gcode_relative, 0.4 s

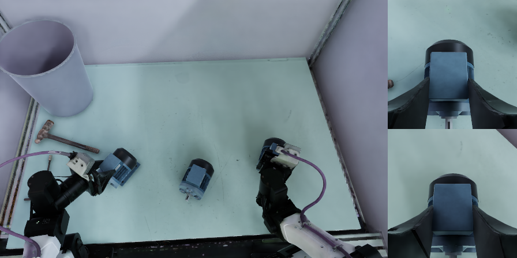R 315 -283 117, 92 -34 -18, -34 -94 0, 44. L 247 241 123, 80 -54 -25, -56 -83 1, 44. Camera -41 -21 926, 47 0 -88, 4 -100 2

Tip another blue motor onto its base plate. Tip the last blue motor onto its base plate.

T1 G91 G1 X-3.6 Y-0.4 Z-9.3 A1.3 B2.2 C13.3 S39.2
T2 G91 G1 X-2.6 Y-2.0 Z-3.6 A1.2 B0.4 C9.5 S39.0
